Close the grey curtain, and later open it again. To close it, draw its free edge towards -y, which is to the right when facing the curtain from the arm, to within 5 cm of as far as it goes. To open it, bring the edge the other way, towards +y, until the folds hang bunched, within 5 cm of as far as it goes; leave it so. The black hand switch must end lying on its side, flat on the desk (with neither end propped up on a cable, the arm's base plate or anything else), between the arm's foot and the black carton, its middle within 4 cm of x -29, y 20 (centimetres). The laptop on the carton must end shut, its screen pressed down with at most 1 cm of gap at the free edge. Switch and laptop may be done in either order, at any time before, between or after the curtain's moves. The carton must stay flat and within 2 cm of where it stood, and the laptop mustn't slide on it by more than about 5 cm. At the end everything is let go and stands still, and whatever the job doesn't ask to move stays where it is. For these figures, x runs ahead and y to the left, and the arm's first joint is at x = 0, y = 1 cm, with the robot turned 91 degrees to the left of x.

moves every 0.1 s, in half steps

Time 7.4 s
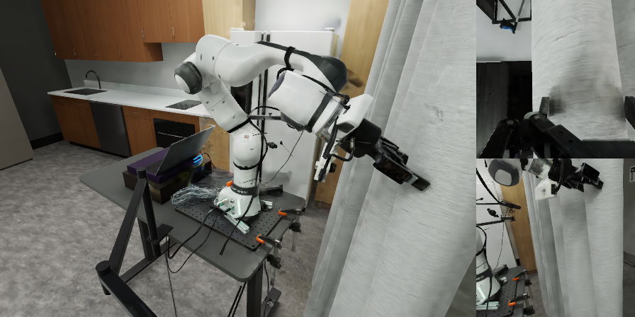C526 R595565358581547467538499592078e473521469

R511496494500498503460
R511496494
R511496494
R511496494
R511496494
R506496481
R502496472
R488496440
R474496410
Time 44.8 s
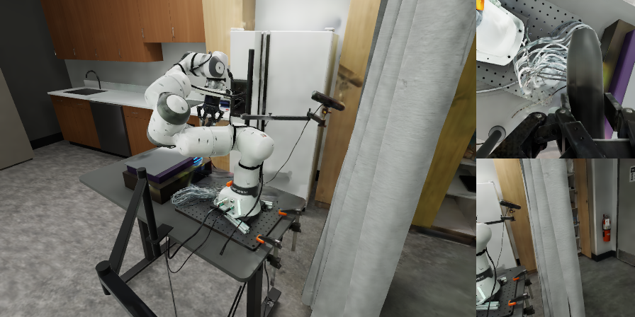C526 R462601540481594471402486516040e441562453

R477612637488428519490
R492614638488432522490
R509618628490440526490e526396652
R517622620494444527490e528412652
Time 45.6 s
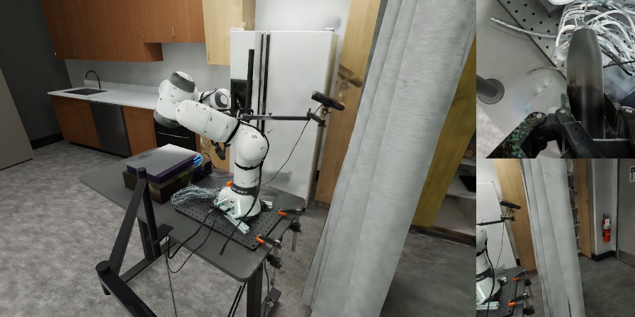C526 R478646563495587452406480474040e440553489

R504636569505468524490
R491626560508474521490e515506587
R478602550509478519490e512506563
R468584546512482517490
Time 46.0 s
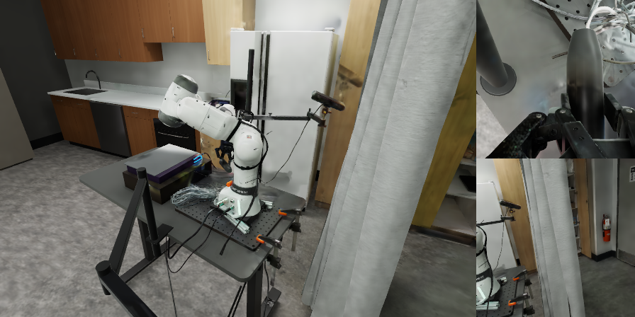C526 R483666566496586449409476467040e440557502

R461560545512486517490
R459544547512486514490
R461526545512488514490
R461512548513488512490
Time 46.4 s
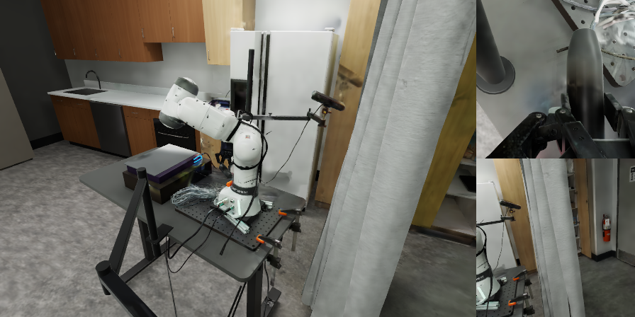C526 R483673565496585448409475466040e439560505

R462504550515488514490
R462502550515488514490
R462502547515490514490
R462500547515490514490
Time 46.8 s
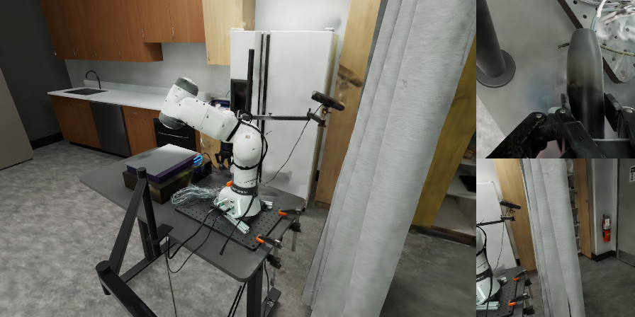C526 R482673567496586450410475464040e439560505

R467500538510492512490
R475498524506494508490
R485498510503498506490
R493496502
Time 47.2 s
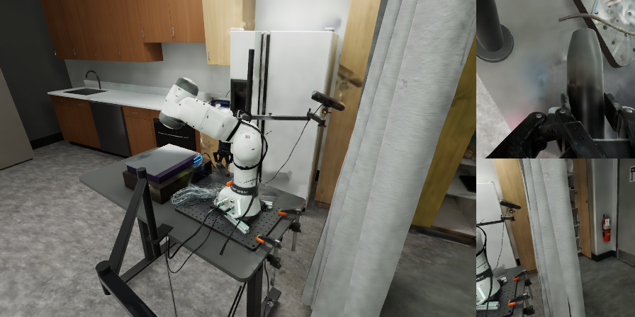C526 R479674572495588453412473460040e439560505

R494496497
R496496496
R497496494
R500498494
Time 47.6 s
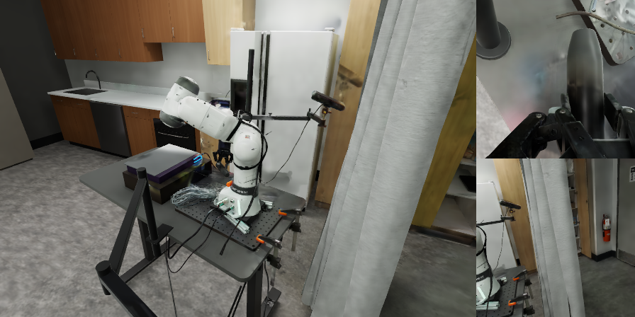C526 R478673572493588453413472460040e440559506

R503498494
R504500493
R505500494
R504500496
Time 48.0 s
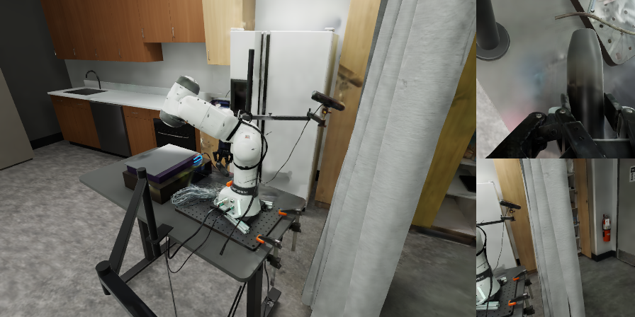C526 R478673572492588453413472460040e440558506

R503500497
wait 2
R500510497
R501524496
R500536494
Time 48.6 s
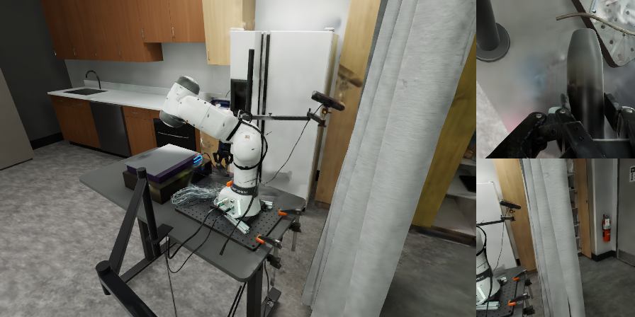C526 R478675571493588453413472460040e440559506

R498546496
R499548499
R502546504
R505538507
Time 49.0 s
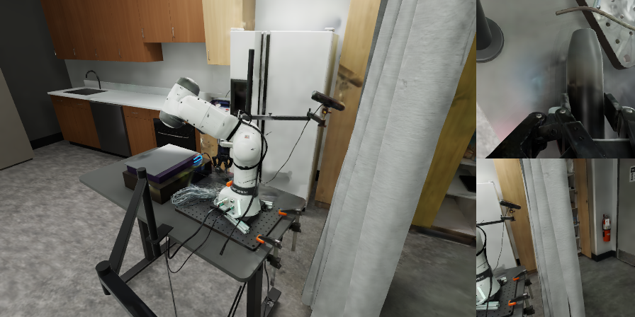C526 R477680569493588452413472460040e440560507

R506532508
R506524511
R508518512
R508516512501500499527
